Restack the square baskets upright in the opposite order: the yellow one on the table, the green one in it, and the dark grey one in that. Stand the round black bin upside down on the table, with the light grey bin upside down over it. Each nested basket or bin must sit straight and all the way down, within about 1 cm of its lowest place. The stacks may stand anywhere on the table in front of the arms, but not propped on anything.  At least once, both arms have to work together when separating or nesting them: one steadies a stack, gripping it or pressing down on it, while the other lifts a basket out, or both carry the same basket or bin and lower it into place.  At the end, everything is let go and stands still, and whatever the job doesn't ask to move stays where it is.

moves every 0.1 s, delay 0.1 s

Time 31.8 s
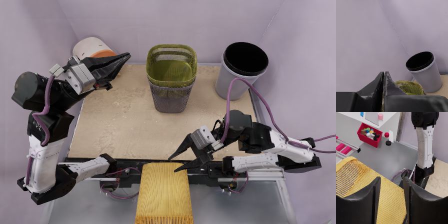C561 R505629273414507450450493586035 L475578334582464544557552436000

R510506456497481498505
R512508456497481497505
R513508458497482497500
R516507458497481497505
R517507460497481497505
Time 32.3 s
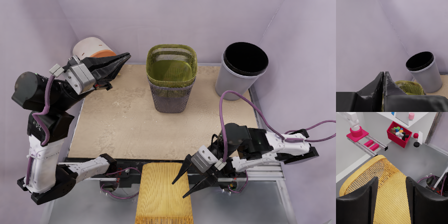C561 R509633257427509432432499573041 L475578334582464544557552436000

R517506462497482497500
R513504472498486498500
R511502477498488499505
R511502480498489499505
R511502479498489499500
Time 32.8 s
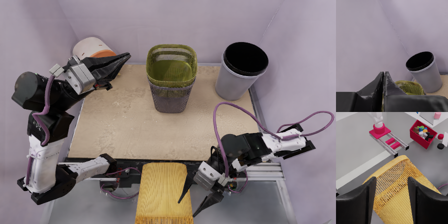C561 R514635247439510422422504562049 L475578334582464544557552436000

R511502481499490499500
R509501484499491500500
R507501487499492500500
R507501488499493500505
R507501487499493500505
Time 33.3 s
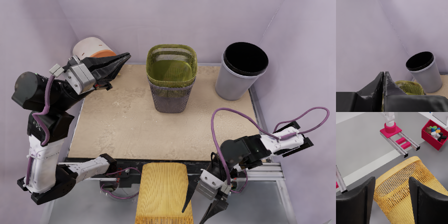C561 R517636242445510417417507556050 L475578334582464544557552436000

R507501487499493500500
R505500489499493500500
R503500492499495501500
R502499494499496501500
R503498495499496502500
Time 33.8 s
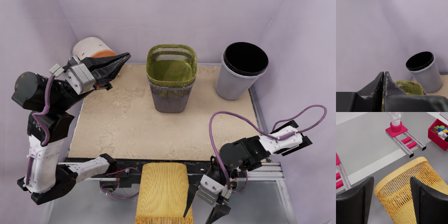C561 R518637239448511415415508553053 L475578334582464544557552436000

R502497496500496502500
R502498496500496502500
R502498496500496502500
R502497497500497502500
R502497498500498502500
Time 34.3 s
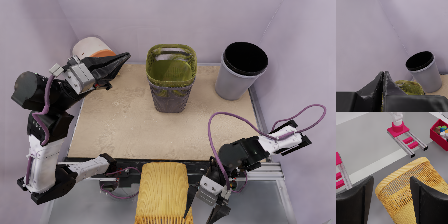C561 R519637239450510414414509551053 L475578334582464544557552436000

R501498499
hold
hold
hold
hold
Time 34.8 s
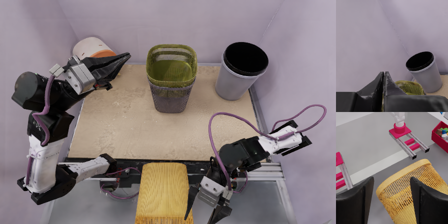C561 R519637238451510413414508550053 L475578334582464544557552436000

R495501499501502500500
R490503498502503500500
R477507496506508500500
R465509495508513500500
R456510494511518501500
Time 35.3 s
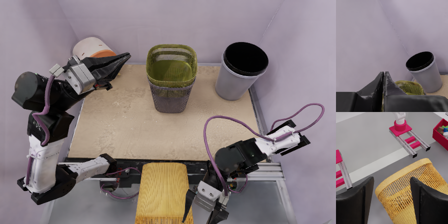C561 R515640235450514414414507551053 L475578334582464544557552436000

R453511496513521502500
R460507501512519502500
R460509503514520503500
R459511504516521503500
R469508504513517503500
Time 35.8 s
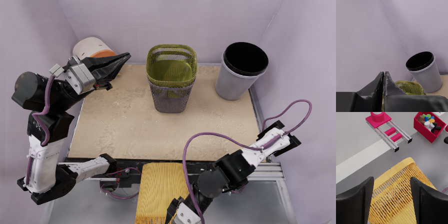C561 R500646230436526427424497565053 L475578334582464544557552436000

R469513503515518502500
R468514504517519503500
R467513501520520504500
R466517499522520505500
R470519503523521505500
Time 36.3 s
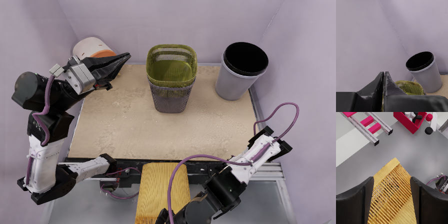C561 R490654224427538444434481573053 L475578334582464544557552436000

R473517505524521506500
R477513505524520507500
R480509505524520508500
R483509505525519507500
R485508505526519507500
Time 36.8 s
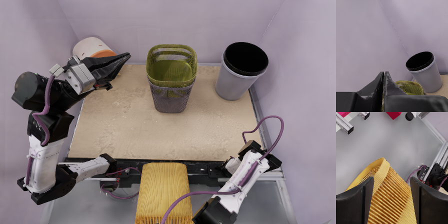C561 R483664219417546468447456573053 L475578334582464544557552436000

R487506505527517507500
R489505505527517506500
R492504506528516506500
R494502505528515506500
R498502505529514506500
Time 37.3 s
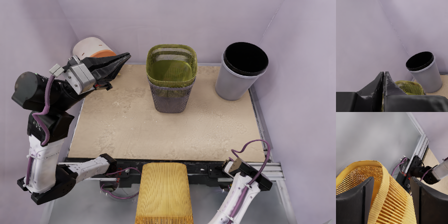C561 R478670212412547492459433561053 L475578334582464544557552436000

R501502504529514506500
R504500504530513507500
R506499503530513508500
R508498503531512508500
R509496502530512509500
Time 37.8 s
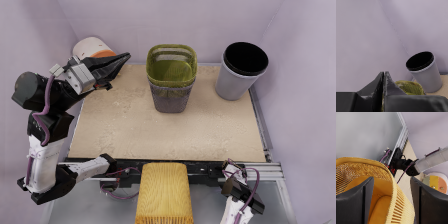C561 R479675206409540512467414540053 L475578334582464544557552436000

R509498506530512509500
R508500511528512509500
R506496515522510508500
R503494517518509507500
R502495518514508507500
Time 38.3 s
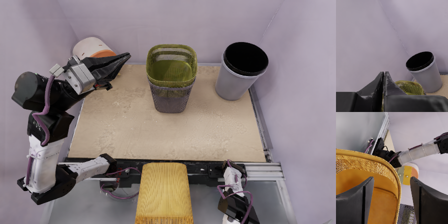C561 R481679203408530526474405517053 L475578334582464544557552436000

R502499517512508506500
R502501516511507505500
R502495514508507505500
R502497515508507505500
R501498516508507505500
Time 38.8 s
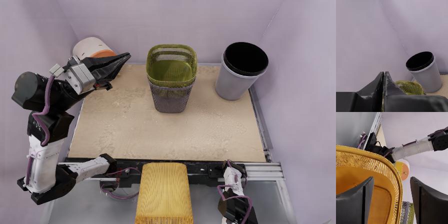C561 R481681205408525531477403509053 L475578334582464544557552436000

R501499515508506504500
R501496514506506504500
R501491513504506504500
R501489513503506504500
R502490514503506504500
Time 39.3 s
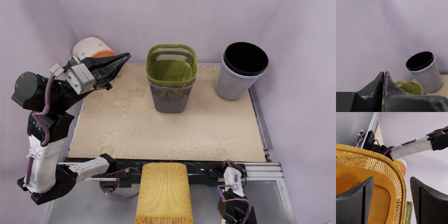C561 R481684205408523532477403506053 L475578334582464544557552436000

R502490514503506504500
R502491512503505503500
R502493510502504502500
R501495507502502501500
R501496505
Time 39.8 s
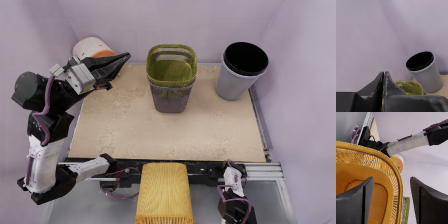C561 R481682207409520536480402503053 L475578334582464544557552436000

R500497503
R499497502
R499496501
R500496501
R500496500
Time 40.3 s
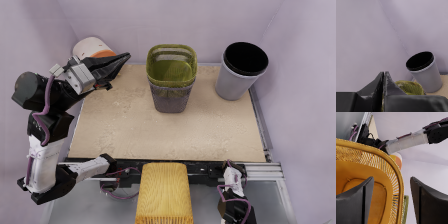C561 R481682208409519537480402502053 L475578334582464544557552436000

R500496499
R500497499
hold
hold
hold
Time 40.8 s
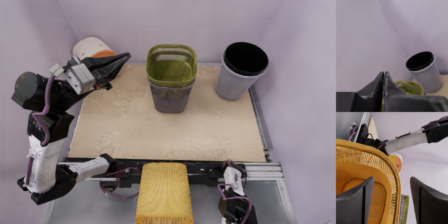C561 R481681208409519537481402503053 L475578334582464544557552436000

R500502499
R500502499
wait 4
R499499502500501500500
R499496504
R498494511500504500500
R497491517500507500500
R497491521500508500496
R498493521500509501500
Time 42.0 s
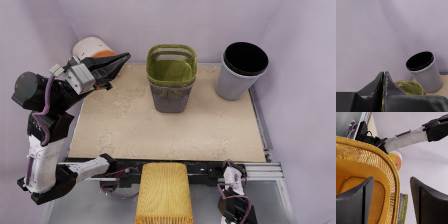C561 R481678211410520540481402505053 L475578334582464544557552436000

R500503518502508500500
R501507512504506500500
R500509509504505501493
R499511509505505501493
R499511510505505501495
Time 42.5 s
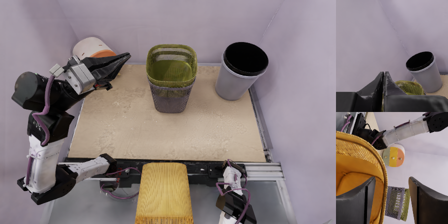C561 R481676216412521544481402508044 L475578334582464544557552436000

R499511510505504500500
R499511509505504500492
R500510508505503500492
R500507506504502501460
R500506505504502501464
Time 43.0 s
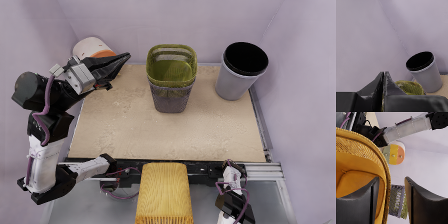C561 R481679219414521546479402506025 L475578334582464544557552436000

R499501504502502502476
R499499503502502501493
R499499503502502501493
R499499503502502501493
R499499503
R499499503
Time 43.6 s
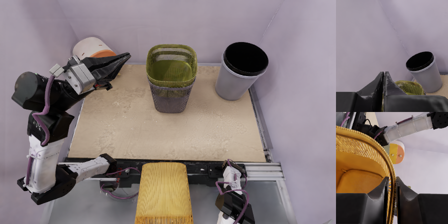C561 R481679219414520546481402506009 L475578334582464544557552436000

R499499502
hold
R500500500503500500493
R501501499504500500493
R501501499504500500493
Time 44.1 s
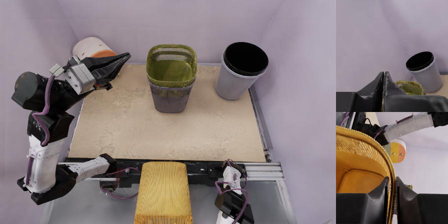C561 R480679220414520547481402508008 L475578334582464544557552436000

R501501499504500500493
R501501499504500500493
R501501499504500500493
R501501500503500500493
R501502501503500500493
R501502502503500499493
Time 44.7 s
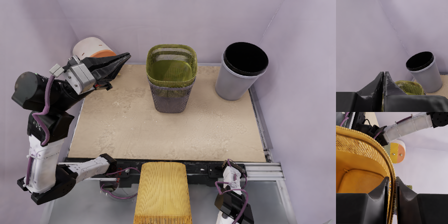C561 R480678219414519547482402508008 L475578334582464544557552436000

R501502502503500499493
R501502502
R501502502
R501502501
R501502501500499497493
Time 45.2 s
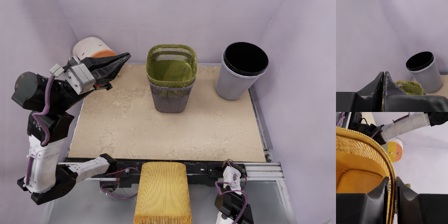C561 R480678220414516549485401506009 L475578334582464544557552436000

R501502500500499497493
R501502501500499497492
R501502500500499497492
hold
hold
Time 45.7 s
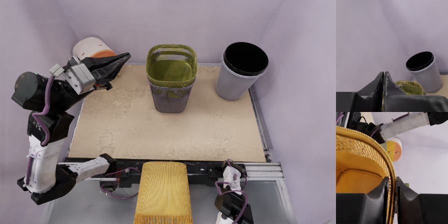C561 R480678220414516549484401504009 L475578334582464544557552436000

R499501499
R499501498
R499501498
R499501497
R498501498
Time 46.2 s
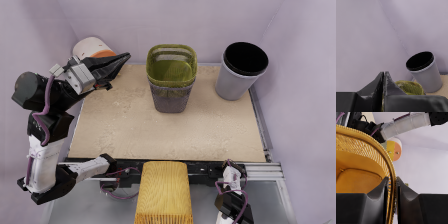C561 R481679221415518549482402504009 L475578334582464544557552436000

R498501498
R498500498
R499500497
R499500499497500501492
R498499501496500501492
R498496506494501500492
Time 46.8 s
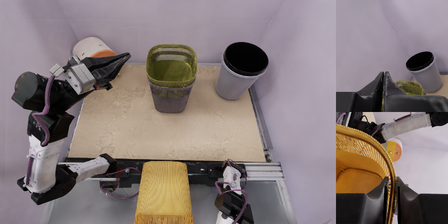C561 R481679220415519548481402504009 L475578334582464544557552436000

R499492510492501500492
R499486518489501500492
R500479525486501501492
R500470533483502502492
R501462539480502504493
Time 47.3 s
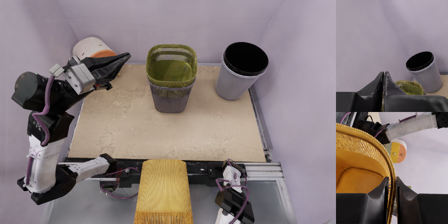C561 R480678225416527547474404509008 L475578334582464544557552436000

R501455542478503506493
R502455545477502506493
R502457544477502506493
R502460544478502506493
R501469533482501506493
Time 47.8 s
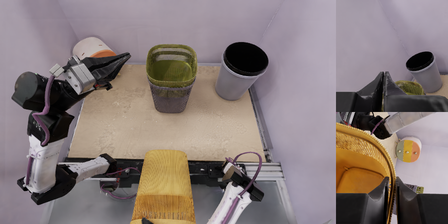C561 R480666241417537542475408531008 L475578334582464544557552436000

R501472533483501506493
R501474534482500506493
R500477530484500505493
R500476536482501506493
R499476537481501506494
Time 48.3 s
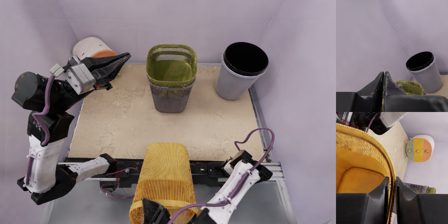C561 R480659254418543537475414545008 L475578334582464544557552436000

R500480531483500506494
R500480534482501506494
R500481535481500506494
R500484529483500506494
R500485533483500506494
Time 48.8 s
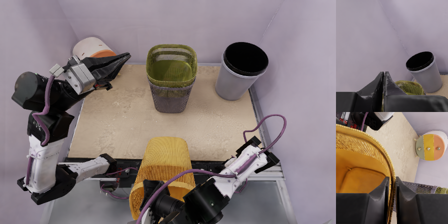C561 R481654269419549531476423559007 L475578334582464544557552436000

R500487534483500506494
R499489528484500506494
R499491532483500506494
R498494532483499506494
R498496526485499505494
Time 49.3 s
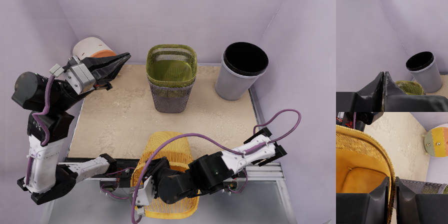C561 R482651284418552525479433571007 L475578334582464544557552436000

R497498529484499505494
R496501529484498504494
R495503524485498504494
R496505528484498504494
R496508527484497503494
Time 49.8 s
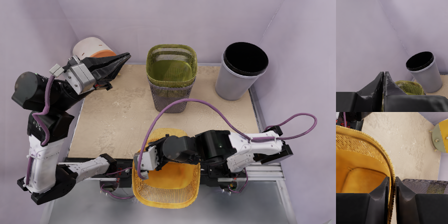C561 R484649299418553520483444581007 L475578334582464544557552436000

R495509522486497503495
R495512525485498502494
R494514525485497502494
R493514521487497502494
R494517525485497501494
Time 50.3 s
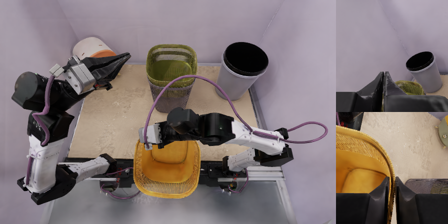C561 R486649314417554514486456589007 L475578334582464544557552436000

R493520525485496501494
R492519519487496501494
R492522524486496500494
R491524526485496500494
R492527531484496500494
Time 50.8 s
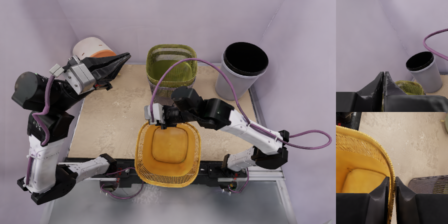C561 R487651325416553507488467594007 L475578334582464544557552436000

R493530534483497500494
R493530528484495500494
R494530525484495499494
R493530520485494499494
R493530518485494499494
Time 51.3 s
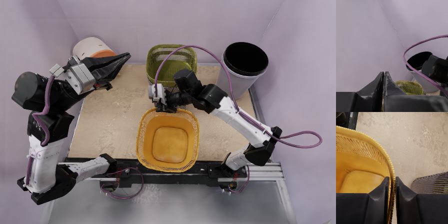C561 R488657342415552501491483598008 L475578334582464544557552436000

R494525508488494499494
R494525505489494499494
R494524503490494499494
R494524502490495498494
R494525502490495498494
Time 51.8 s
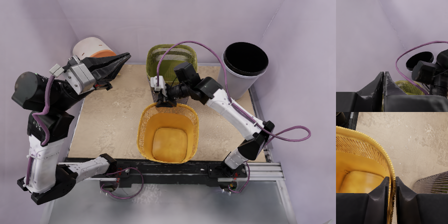C561 R488661348414551496490491599008 L475578334582464544557552436000

R494524500490495498494
R495523499490495498494
R495522497491496498494
R495522496491496498494
R495522496491496498494
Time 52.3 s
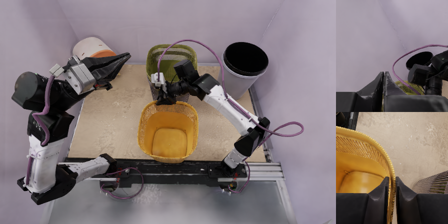C561 R488663352414550494490495599008 L475578334582464544557552436000

R495522496491496498494
R495522495491496498494
R495521494492496497494
R494520492493496497494
R495519491493496497493
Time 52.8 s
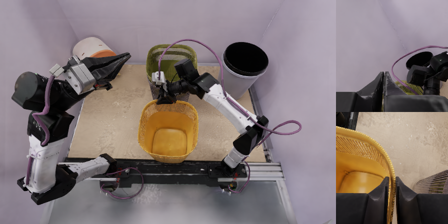C561 R488664353413550493490497599008 L475578334582464544557552436000

R495518491493496497493
R495518491493496497493
R495518491493496498493
R495517491494496498493
R495517490494496498493
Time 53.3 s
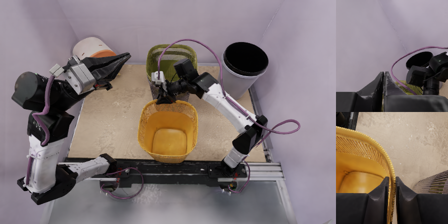C561 R488664354413550493490497599008 L475578334582464544557552436000

R496518490493496497493
R498512493493496497533
R499506496493496497533
R499502497493496498529
R498489498496497502500
R498480496498498505500 L499505501499499500500
R496475497499500506500 L498509501
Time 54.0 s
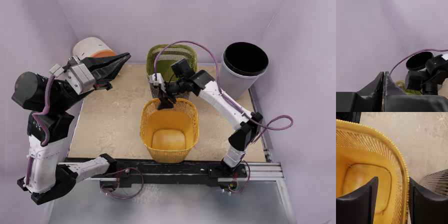C561 R489668353418556488488504599040 L475578334582464544557552436000

R498468497500502507500 L495522504496497499500
R500461497500504507500 L492532506493496498500
R508457497501508509500 L489538506492495496500
R515453498501511510500 L487538507491494494500
R517457498502511510500 L489530507493494494500
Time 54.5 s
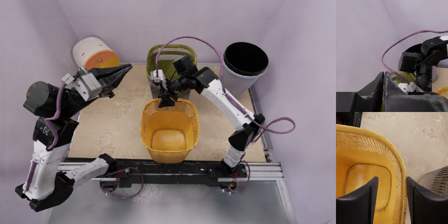C561 R491662353417555492492502600040 L473592335581469549558547434000

R525458498503513513500 L488528507493494494500
R531463499504515514500 L489532511491493494500
R529472502504515514500 L490532511491494495500
R529470505507516516493 L489533509491494494500
R528469506509516517493 L488533508492494494500
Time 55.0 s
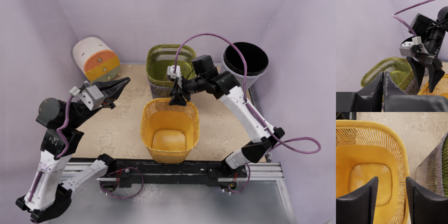C561 R505653351413548507508499600039 L470606336577471557564539434000

R524473506508514516495 L489531508493494494500
R526472505509515517495 L490533508492494494500
R527474503511516518495 L490534508492494494500
R524479502509514517500 L491530508493495495500
R526478500511515518495 L491533508493495496500
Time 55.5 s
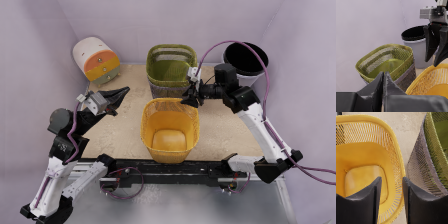C561 R519651349411538527527495596030 L466621338572475564569530434000

R527477500513515519495 L492534508493496496500
R522482501511513517500 L495529506495497497500
R524484499512513517495 L496532506494498497500
R524484498514514518495 L498533505495499497500
R520489499511511516500 L498529504496500497500
